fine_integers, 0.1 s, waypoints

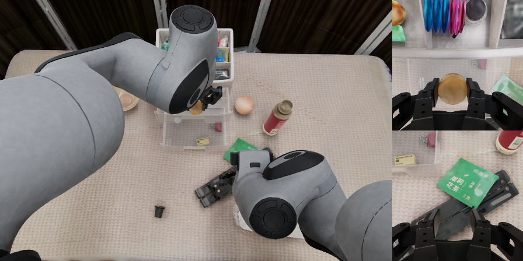R 300 -170 96, 42 -2 -91, -4 -100 0, 40. L 480 -53 171, 3 0 -100, -5 -100 0, 35. Camera 140 -47 839, 37 -1 -93, -5 -100 -1
29976,-17008,9608,30546,-656,6684,4017,47960,-5331,17102,31396,-800,513,3505

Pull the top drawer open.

30285,-17026,9760,30550,-728,6884,4030,49132,-5985,15502,31414,-909,877,2
